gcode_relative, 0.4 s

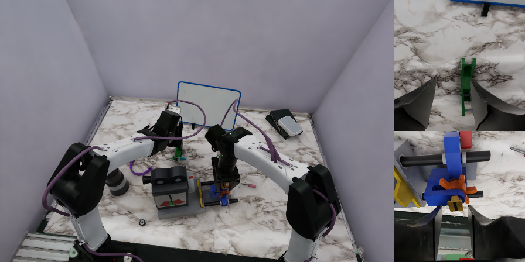R 248 -85 104, 1 1 -100, 19 -98 -1, 40. L 443 140 107, 77 -4 -64, -5 -100 0, 52. Camera -77 5 810, 63 4 -78, 9 -100 3

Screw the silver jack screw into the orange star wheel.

T1 G91 G1 X0.0 Y0.0 Z0.0 A-0.1 B0.0 C-0.3 S40.4
T2 G91 G1 X0.0 Y0.0 Z0.0 A0.0 B0.0 C0.0 S52.6
